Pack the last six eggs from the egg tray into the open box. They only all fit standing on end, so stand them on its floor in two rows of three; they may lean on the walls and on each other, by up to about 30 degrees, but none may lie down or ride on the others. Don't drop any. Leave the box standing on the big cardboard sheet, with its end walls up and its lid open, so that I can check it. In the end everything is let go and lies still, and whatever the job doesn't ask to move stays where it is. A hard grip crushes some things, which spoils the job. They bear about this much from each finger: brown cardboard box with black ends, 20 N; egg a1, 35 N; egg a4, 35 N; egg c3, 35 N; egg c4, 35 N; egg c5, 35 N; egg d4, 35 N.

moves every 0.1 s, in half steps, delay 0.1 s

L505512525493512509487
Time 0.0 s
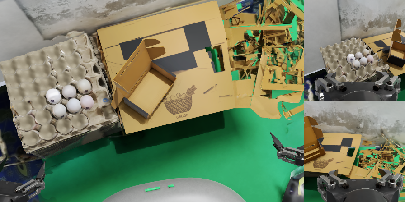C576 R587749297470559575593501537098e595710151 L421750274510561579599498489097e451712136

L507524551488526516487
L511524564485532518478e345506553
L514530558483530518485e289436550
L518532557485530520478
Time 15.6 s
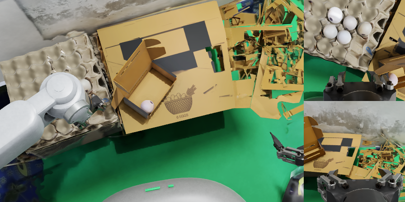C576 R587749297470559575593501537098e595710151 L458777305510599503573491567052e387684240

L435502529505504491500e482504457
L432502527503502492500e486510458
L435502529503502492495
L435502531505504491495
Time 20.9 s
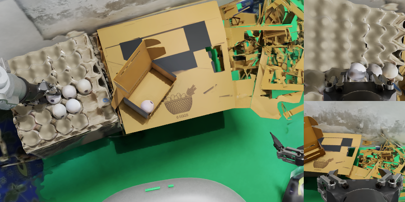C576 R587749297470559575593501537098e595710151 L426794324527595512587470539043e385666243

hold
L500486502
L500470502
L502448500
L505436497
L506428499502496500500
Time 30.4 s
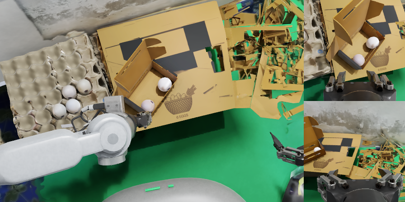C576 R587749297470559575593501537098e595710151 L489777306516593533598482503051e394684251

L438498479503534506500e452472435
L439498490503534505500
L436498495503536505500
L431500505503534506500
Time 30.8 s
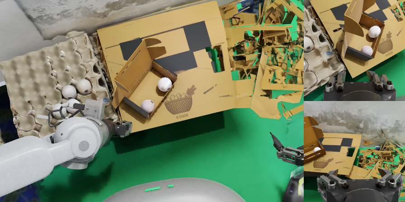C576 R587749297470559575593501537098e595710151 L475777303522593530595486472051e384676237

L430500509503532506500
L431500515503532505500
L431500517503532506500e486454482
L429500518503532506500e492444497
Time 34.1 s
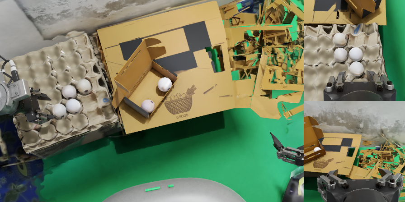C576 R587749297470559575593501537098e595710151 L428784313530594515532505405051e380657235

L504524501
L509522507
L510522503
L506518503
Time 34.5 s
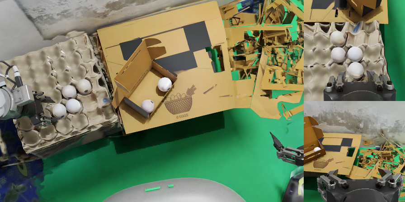C576 R587749297470559575593501537098e595710151 L430790313531594516533505406051e381659237

L505514505
L503508505
L503506505
L503510505
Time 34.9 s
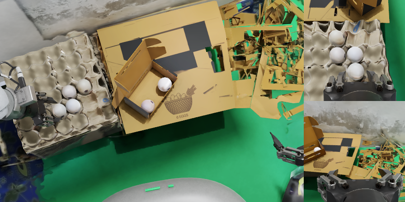C576 R587749297470559575593501537098e595710151 L430792314531594516533505406051e382661239

L506512503
L504510503
L504506503500500500494
L504502503500500500494
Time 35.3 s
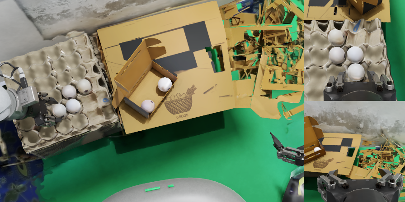C576 R587749297470559575593501537098e595710151 L431794314531594516533505406051e382662240

L502500502500500500488e497510494
L500500502500500500488e497510492
L498500500500498500488
L496502499500498500489
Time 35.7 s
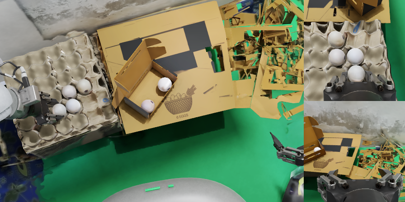C576 R587749297470559575593501537098e595710151 L432794314532594516532505405039e382663240

L496502499500498500494
L498502500500500500494
L498486500500500500494
L498472500500500500504
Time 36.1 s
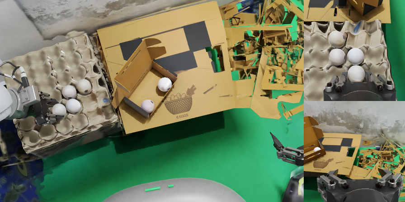C576 R587749297470559575593501537098e595710151 L432794314532594516533505406039e382663239

L500450500
L508434503
L509436505502486500500
L509444505502470500500
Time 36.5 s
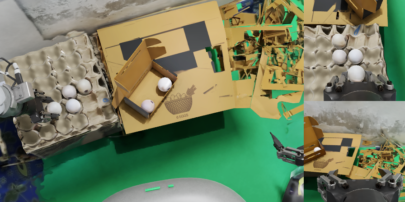C576 R587749297470559575593501537098e595710151 L430785314530594517536505407039e380659234

L523454497502466498500e484502453
L533456496502466500500e487506460
L548470490502466500500
L558480490502468498500
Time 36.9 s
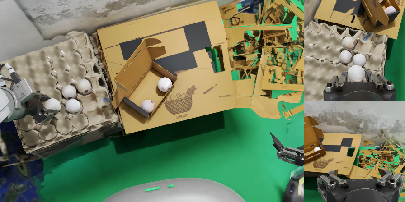C576 R587749297470559575593501537098e595710151 L433775314521594526562508422039e377659226

L559488482500468498500
L556490486502466500500
L559494484500468502500
L559496484500470500500
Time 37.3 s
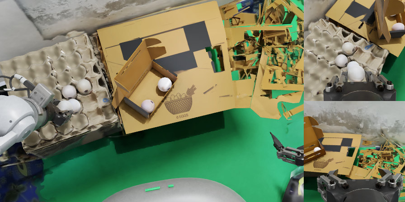C576 R587749297470559575593501537098e595710151 L442774311513594531581508442039e378660228

L556496486502468500500
L557498484500468500500
L562496486500468500500e526500562
L558496490502466500500e531500569
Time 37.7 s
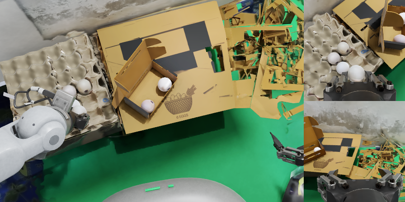C576 R587749297470559575593501537098e595710151 L450774309504594533592509463039e381662236

L554498487502468502500
L555502485500468500500
L558500488500468498500
L556500492502466500500
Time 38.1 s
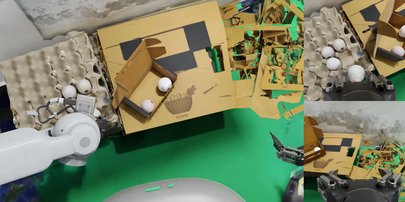C576 R587749297470559575593501537098e595710151 L460774306494594534599511489039e388664249

L557500494502466500500
L557502494500466500500
L552502501502464500500
L554502505502464500500
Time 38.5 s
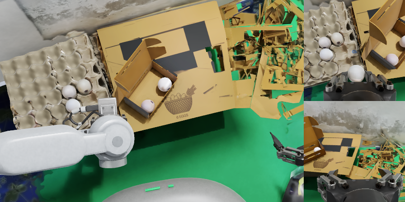C576 R587749297470559575593501537098e595710151 L470775304483593531598512516039e399671262

L551504509500464500500
L550504517502464500500e577504559
L547506523502464500500e579492557
L542504530502464502500
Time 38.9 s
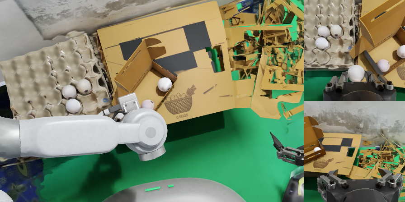C576 R587749297470559575593501537098e595710151 L480776305475593526590512542039e414676273

L534506535502464502500
L535506539502464500500
L529508540500462500500e563502527
L526508544502462500500e563498525
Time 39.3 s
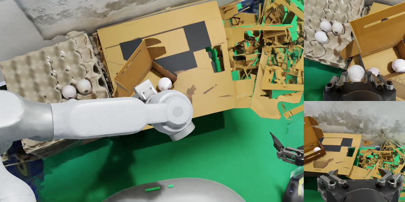C576 R587749297470559575593501537098e595710151 L486777311468593518576514564039e427678280

L517504551504466503500
L513504538500470502500
L510502534502474500500
L505500523502486500500
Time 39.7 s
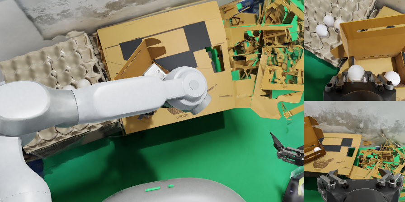C576 R587749297470559575593501537098e595710151 L490779318463592511559514579039e437678284

L504500515500490500500
L508500515500488500500
L508500517502488500500
L504500515502490500500
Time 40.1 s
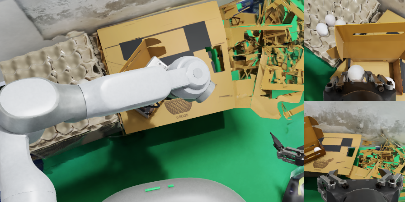C576 R587749297470559575593501537098e595710151 L490779322462592508552514584039e441677285

L502500512500490500500
L504500513500490500500
L504500513502490500500
L505500509500494500500
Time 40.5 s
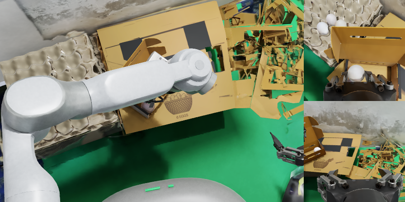C576 R587749297470559575593501537098e595710151 L491780324461592505546514588039e444677286

L504500503
L504498503
L504498501
L504498501
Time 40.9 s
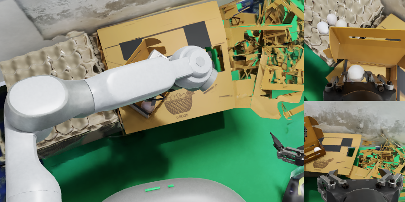C576 R587749297470559575593501537098e595710151 L491780325461592504544514589039e445677286

L504498499
L504498501
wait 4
L490526503
L481548505
L482542502e492550485
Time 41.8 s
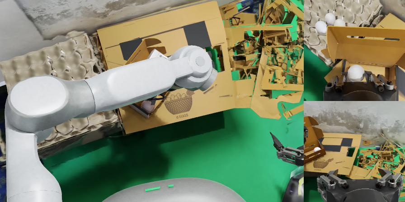C576 R587749297470559575593501537098e595710151 L490784325461592505544514588039e445680285

L484534502e494550483
L494534497496498499500
L492534499
L495526503
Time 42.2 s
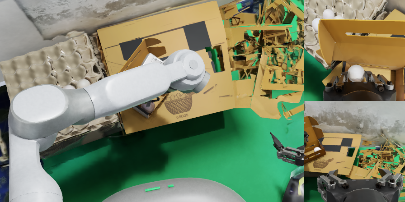C576 R587749297470559575593501537098e595710151 L487790326460592503544516589039e444687283

L496518499
L498516500e501524490
L498516500e501526490
L499516494
